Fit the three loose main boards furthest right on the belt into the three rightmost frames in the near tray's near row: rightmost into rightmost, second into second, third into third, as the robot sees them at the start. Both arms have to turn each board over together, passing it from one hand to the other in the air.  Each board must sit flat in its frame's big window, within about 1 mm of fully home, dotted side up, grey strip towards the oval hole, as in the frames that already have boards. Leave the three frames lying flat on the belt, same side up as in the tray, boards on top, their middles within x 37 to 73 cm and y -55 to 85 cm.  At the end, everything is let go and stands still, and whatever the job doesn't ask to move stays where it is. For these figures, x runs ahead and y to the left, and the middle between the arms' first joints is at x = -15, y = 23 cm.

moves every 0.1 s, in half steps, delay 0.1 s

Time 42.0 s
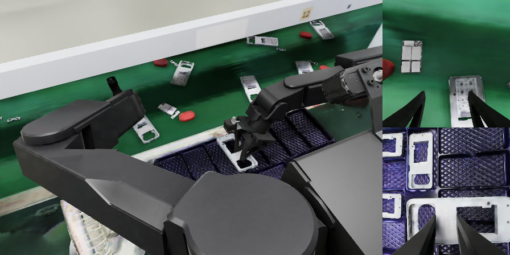C550 R531668364463587469458515590026e621606398 L440677408473581553585494552057e438595322

R504504589504502500500 L464490502
R504506591506502501500 L466486503499498502500
R504508591507504499500 L463484504
R504506589507504499500 L461480505498498504500
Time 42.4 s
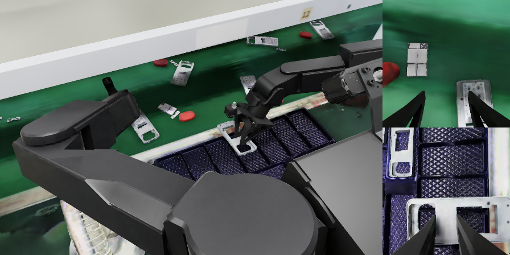C550 R532669379463587469457513589026e623602399 L437678408474582551585494552057e438595322

R504504589509504500500 L461476505
R504504591511504500500e494494504 L460468511501496507500
R503504589511502500500e490496502 L460464511501496507500
R498506584508504501500 L464466508
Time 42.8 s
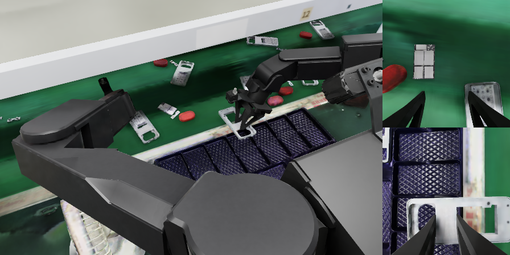C550 R534669395461588473458509590026e622600399 L433677407473583549585497553057e438594322

R501510583510504498500 L463468505
R492504582509502500500 L465468504
R491502581511500500500 L457470503502498505500
R493508585511502500500 L454472501502498505500
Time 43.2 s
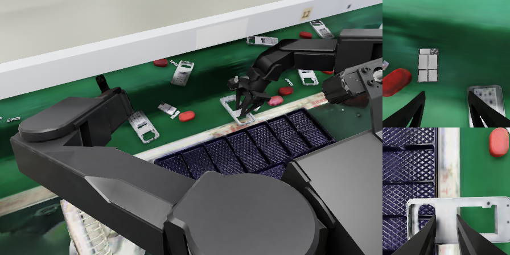C550 R535671410461589477458505591026e619599400 L432676408473583549586498551057e438593323

R493510580509502500500 L454474501504496506500
R494518578512504499500 L457478503504496506500
R491522575511504500500e455508502 L460482506503496503500
R493524565507502499500 L462484507503496503500
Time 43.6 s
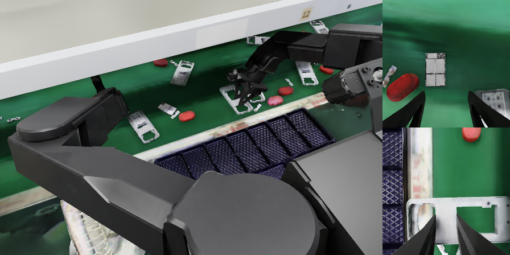C550 R536675424460590482458499591026e613598401 L427676408472583549586498551057e438593322

R491516540 L470484504503496503500e496502494
R494526519 L474488504e498504495
R494532513503500499500 L483494508
R494536513 L479500502
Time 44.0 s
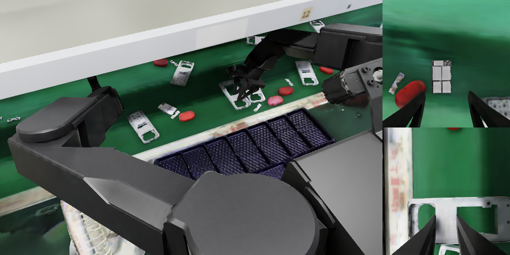C550 R535678431459590485461497592026e607599401 L424675409470582549585500552057e438593322

R494530508 L485498504
R497530503 L492494508
R497528497 L492498509
R497530492 L489502510
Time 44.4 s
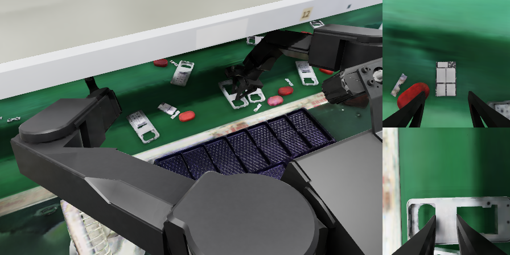C550 R535681434458590486462496592026e604600401 L423677409471582549585500552057e438594323

R498532490 L487504510
R497530488 L485502509
R496524489 L485500509
R496518489 L486496507
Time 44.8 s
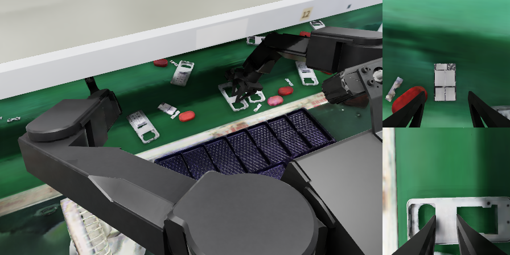C550 R535684434458590485461497592026e602601401 L422679411471582549585499552057e440596324

R496516489 L489494506
R496516489 L491490505
R496516489 L494490504
R496514489 L494490504
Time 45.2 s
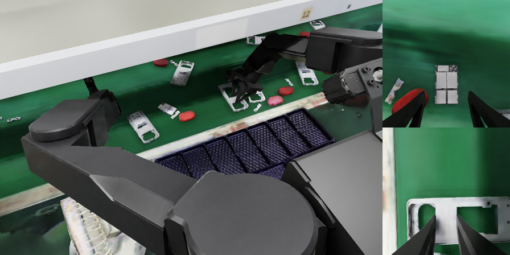C550 R535684434458590486461497592026e602601401 L421680411470582549585500552057e440596325

R494514489 L494488504
R495510491 L494490504
R497506497 L495492502
L495492502
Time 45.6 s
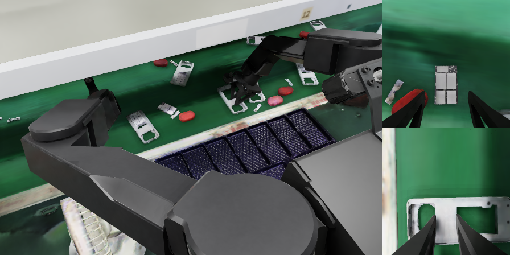C550 R534686432460590485460498592026e601602401 L421679411470582549585499553057e440596325

L495492502
L497494503
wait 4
L492504509501500503500
L487510519
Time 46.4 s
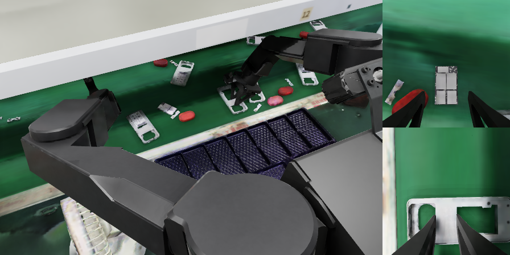C550 R534686432460590485460497592026e600602401 L420679411470582549585499553057e441597326

L487520520
L493522521
L493526510
L496526498
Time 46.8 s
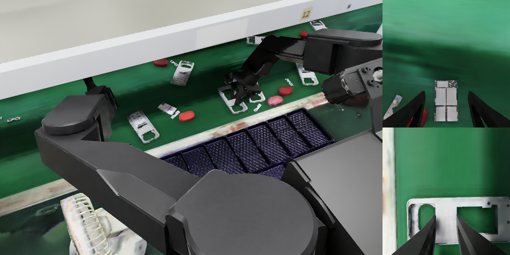C550 R534686432460590485460497592026e600602401 L417680417469581551585499552057e444598329

L498524495
L503526499
L506530501
L509528500
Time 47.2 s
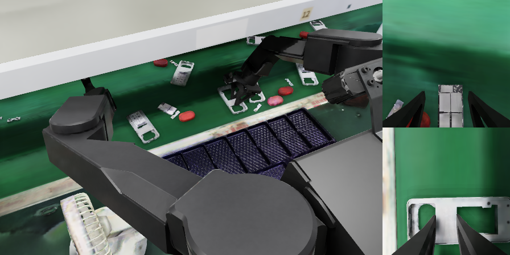C550 R534686432460590485460497592026e600602401 L416682417469581550585500553057e446599331

L508526497
L506524496
L507522494
L511518496
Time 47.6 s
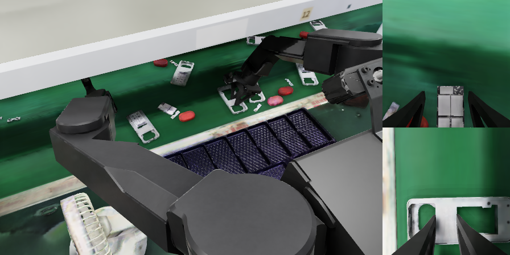C550 R534686432460590485460497592026e600602401 L416684417469581550585500553057e448601332

L510514498
L510514498
L510514498
L512514499
L510512498
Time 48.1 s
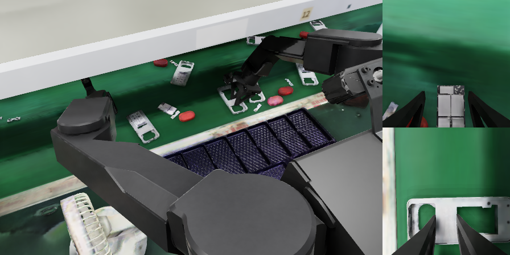C550 R534686432460590485460497592026e600602401 L416685417469581549585500553057e448601332

L504506500
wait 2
L501504498
L503508499
L503508499500500500495
L503508499500500500495
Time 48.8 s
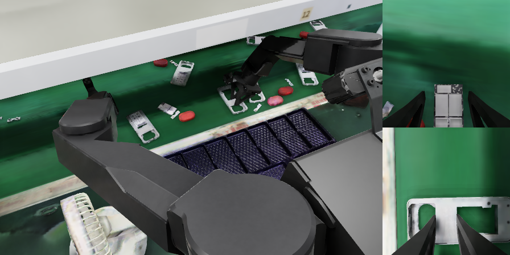C550 R534686432460590485460497592026e600602401 L417686417469581550585500553056e448602332

L502508496498500499491
L500508496498500499491
L498506495499498502491
L494506493499498502491
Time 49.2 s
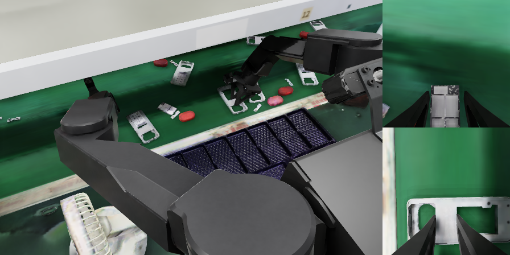C550 R534686432460590485460497592026e600602401 L417686418469581551585499553043e449602333

L501508494498500499491
L499508493498500499491
L497506492498500499491
L497506492498500499495
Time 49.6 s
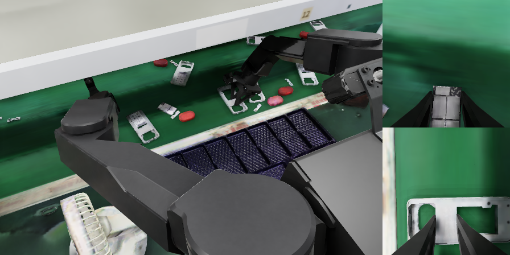C550 R534686432460590485460497592026e600602401 L418686418469581551585499552037e449602333

L500506496498500499495
L500506496498500499495
L502504496498500499506
L500504496
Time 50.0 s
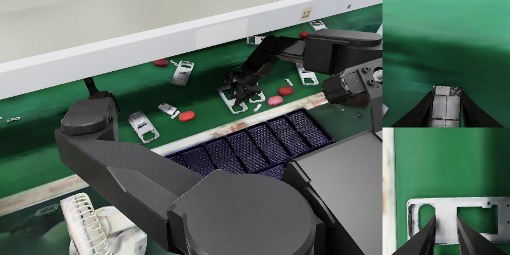C550 R534686432460590485460497592026e600602401 L418686418470581551585499552037e449602333

L503504497
L502506496
L503504497
L502504496
L503504497
R502500501502500501524 L502490496
R500500500502500501524 L501474498
R505494504500498500516 L506456501501502498500
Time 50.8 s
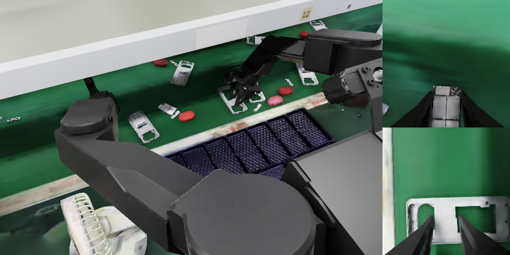C550 R534686433460590486460497592047e600602401 L418686417470582549585499553037e447602332

R503486508 L511438509507504499500
R505468513 L532424523512512497500
R501456512 L549408537518518493500
R495434507497504512500 L565412542520520489500
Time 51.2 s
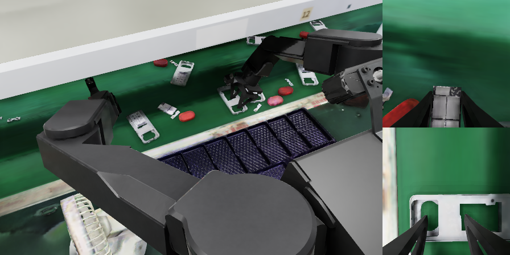C550 R536685432462591484459499591049e602601401 L423681415475582551588496548038e443599327

R499422508496508520500 L568420539520520489500
R509440504491512526500 L570428535521518487500
R510458493486512531500 L572428536522518485500e482490477
R507470488484512532500 L569426537522518485500e485494480
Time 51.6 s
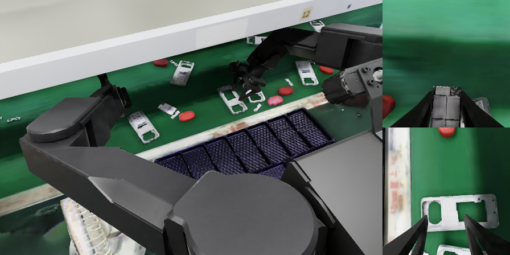C550 R535673432447582481466499594049e611601401 L437673419489578561592485536038e439596324

R513488480480512531500 L569434532522518485500
R514492484480514531500 L570454520516518488500
R515488491482514531500 L570456520516518488500
R515484491482514531500 L570446524518518484500
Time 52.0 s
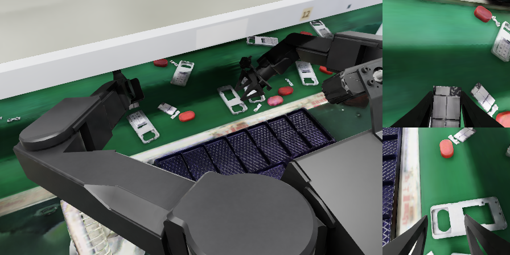C550 R537672428428565476473506596049e619605398 L450666422504572569594474522038e438596321

R514484493483514530500 L570442524518516484500
R517484492481512529500 L566444523518516484500
R513480495480512531500e529532480 L571446522518518484500e500512496
R515476505482514531500e526530481 L568444523518516484500e503516499
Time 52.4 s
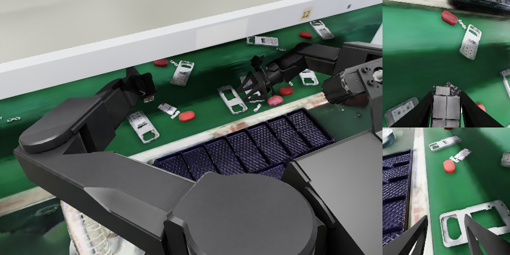C550 R538669424415544472476515596049e624610396 L463660425520564574592462508038e438598321

R519476511480516531500 L570444524518516484500
R524470515481514524500 L578440526518518484500
R523458521482516527500 L582436527517518481500
R524450524481514529500 L578436526517518481500
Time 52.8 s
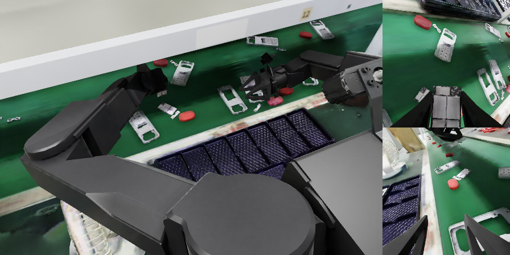C550 R539663424406521474479524595049e626615393 L476654427535555576588453494038e439601321

R524448524479512528500 L575438524516516483500
R525450528478514525500 L572440525517514481500
R523446528477514527500 L575440524517516481500e519518517
R525456522479512523500 L571442522515516480500e522522520
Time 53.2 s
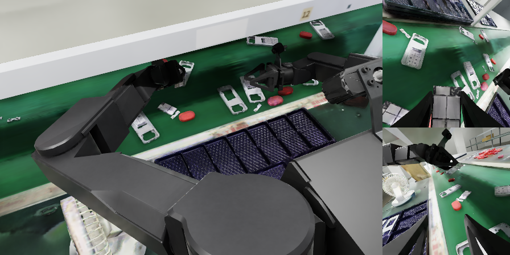C550 R541650427402494479478536591049e628616392 L491646430550543575580443479038e442603324

R525462522477512523500 L568442525517514481500
R527474514476510520500 L560444527516512483500
R525478513476510520500 L561442525516512483500
R524484506477510518500 L564442524515512480500
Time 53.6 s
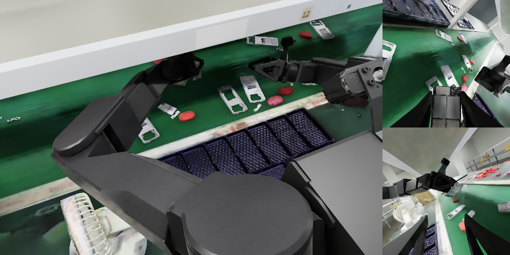C550 R544641430405472489476548584049e628616392 L505640432563530572570437466038e447607328

R522482505476510520500 L564444524515514480500
R518480499477508523500 L564444524515512480500
R512480499477508523500 L561444525515510480500e541518531
R510476498474508524500 L564446524515512480500e543520532
